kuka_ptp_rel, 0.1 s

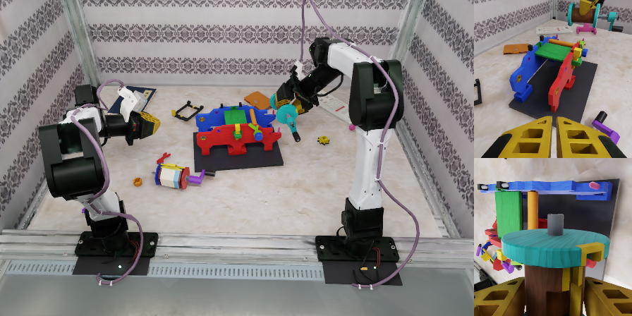R joints 10 108 95 -63 -38 8, 380 -134 168, 9 63 -77, 14 -77 -62, 40. L joints 17 64 38 -27 70 52, 267 225 188, 49 -82 -30, -86 -51 0, 0. Camera -534 -14 820, 73 2 -69, 2 -100 0

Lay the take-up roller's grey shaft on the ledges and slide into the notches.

R: PTP_REL {A1 0.18, A2 0.50, A3 -0.56, A4 1.24, A5 0.04, A6 0.84}
R: GRIP(0.0)
